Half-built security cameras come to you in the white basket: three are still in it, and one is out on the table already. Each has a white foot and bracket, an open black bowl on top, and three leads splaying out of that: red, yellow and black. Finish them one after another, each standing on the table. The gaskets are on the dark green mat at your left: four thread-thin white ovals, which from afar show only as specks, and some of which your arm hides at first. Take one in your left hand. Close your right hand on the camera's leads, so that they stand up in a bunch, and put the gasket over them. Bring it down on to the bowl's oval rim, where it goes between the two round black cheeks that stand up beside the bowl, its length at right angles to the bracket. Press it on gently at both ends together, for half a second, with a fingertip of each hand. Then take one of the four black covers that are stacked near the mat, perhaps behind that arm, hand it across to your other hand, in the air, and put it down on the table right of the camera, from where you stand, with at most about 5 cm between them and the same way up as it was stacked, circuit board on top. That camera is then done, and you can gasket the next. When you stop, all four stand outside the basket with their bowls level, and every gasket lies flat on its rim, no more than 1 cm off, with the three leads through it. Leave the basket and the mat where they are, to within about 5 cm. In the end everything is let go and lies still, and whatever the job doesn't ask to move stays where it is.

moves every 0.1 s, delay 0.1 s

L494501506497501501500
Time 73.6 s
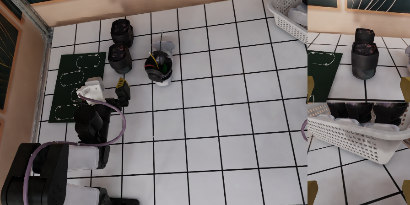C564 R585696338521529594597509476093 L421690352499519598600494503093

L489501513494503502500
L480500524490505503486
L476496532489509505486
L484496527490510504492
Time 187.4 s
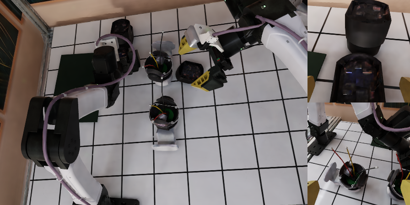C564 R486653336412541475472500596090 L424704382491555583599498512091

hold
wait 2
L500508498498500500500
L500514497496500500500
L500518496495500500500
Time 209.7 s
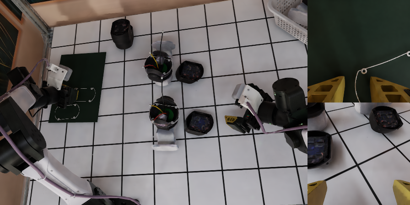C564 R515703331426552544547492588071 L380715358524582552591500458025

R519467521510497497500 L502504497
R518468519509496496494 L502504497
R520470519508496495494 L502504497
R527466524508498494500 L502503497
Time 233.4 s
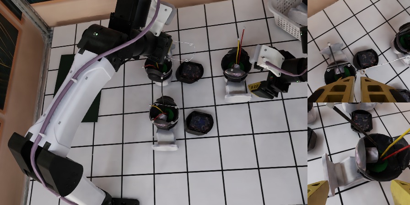C564 R528685346429562532532488594070 L473658359531581550585500447004

R504483512506501521505 L536494510
R503488508505500517500 L527497505
R503490508505500517509 L525499504499498501497
R503490508505499518509 L526499506499497501497
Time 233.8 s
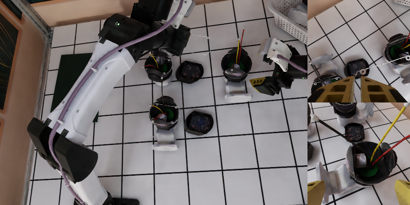C564 R530682349422551536537491592078 L484657362532581549585499447004

R506490510504500520505 L536497509
R505491508504499516500 L528500504
R504489506505498515507 L523503500499498502497
R502488504506498514507 L517503500499497502497
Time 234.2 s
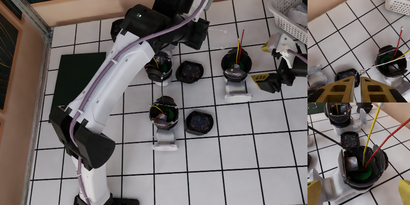C564 R532682352417541538541497591086 L495658365533581549584498446004

R503490503505498513500 L519501503500497501497
R504492503504498512500 L520502501500497501497
R504492502505498510500 L515503499500497502497
R503492500505498509500 L510502499500497502497
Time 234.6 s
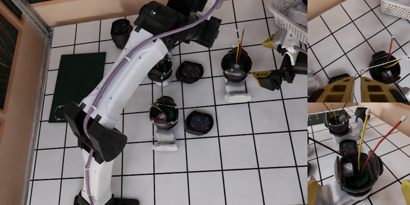C564 R532681355414533539542501591091 L502659366533581549584498446004

R503493499505498508500 L507501499500497502497
R503494499504497507500 L506501500500497502497
R504495499504497506500 L507501500501497502497
R504496498504498506500 L507503499500498502497
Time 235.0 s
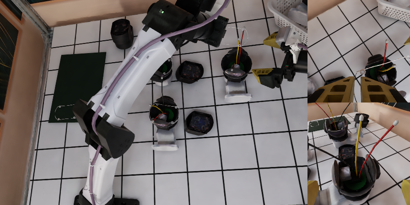C564 R533680356413528540542504591091 L506659367533580549585497447004

R504494498505498506500 L507503499
R504494497505498505500 L505501499
R503496496504498504500 L502501499501498502497
R503497496504497503500 L499501498501498502497
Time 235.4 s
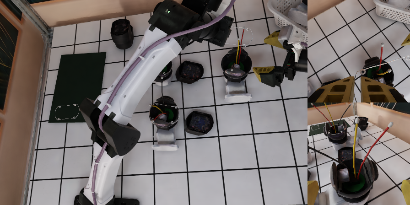C564 R533679357412525540543505590091 L508660367533581549585497447004

R502498495504497503500 L498500498501498502497
R502499495504497503500 L498500498501498502497
R502498496504498502500 L498501498
R501498498503499501500 L498501498
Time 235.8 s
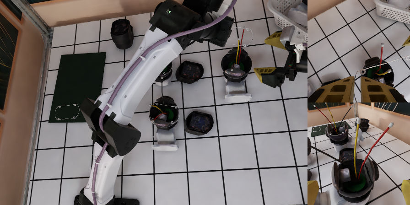C564 R534679356411522539541505591091 L508660367532581550585498447004

R500497499 L498500499
L499496500
L499494500
L500494500
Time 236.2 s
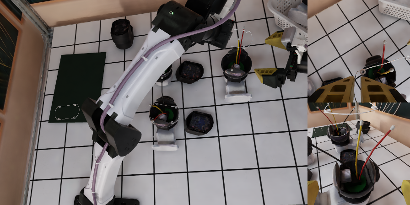C564 R534679355410520539540503592091 L508661367530581550586500449004

L500494499
L500494499
L500495499
R488501503500497500500 L499496499500499500497
R476503506500494500500 L498498498499498501497
R467504509501492500500 L498498498
R464501511502491500500
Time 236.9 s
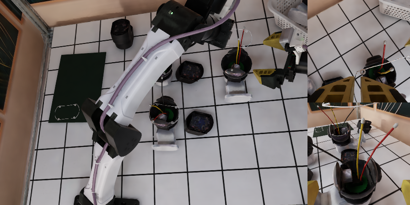C564 R531680356409521537538504592091 L508660366530581550586500449004

R469497512504492500500 L499505500
R476495512504494500500 L500505500
R482495510504495500500 L500505501
R483495508503496500500 L501506501
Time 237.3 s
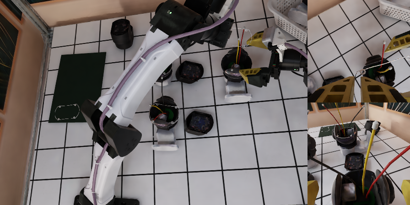C564 R523681358407520530531504595091 L507659366530581551587500450004

R485494508504496500500 L501510501
R485494508504496500500 L501510501
R485494508504497500500 L501508501
R485495508503497500500 L501504501
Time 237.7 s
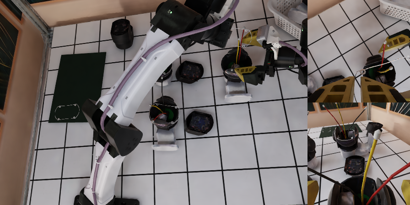C564 R520681359406520527528503596091 L507660366529582550587500450004

R485494508504497500500
R488494508503497500500 L501498500
R491495507503498500500
R493496505
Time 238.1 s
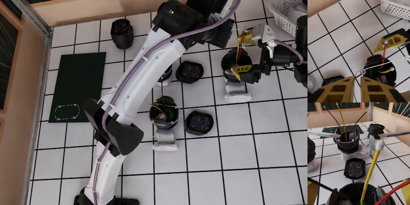C564 R517680360405519526527501596091 L508661366528582550587500450004

R493497504
R493497504
R493497504
R494498503
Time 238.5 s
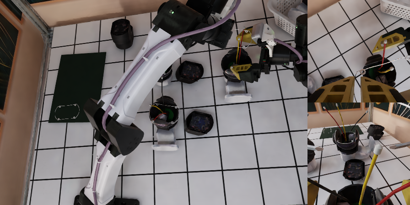C564 R517680360405519525526501597091 L508661366528582550587500450004

R497499502
hold
hold
hold
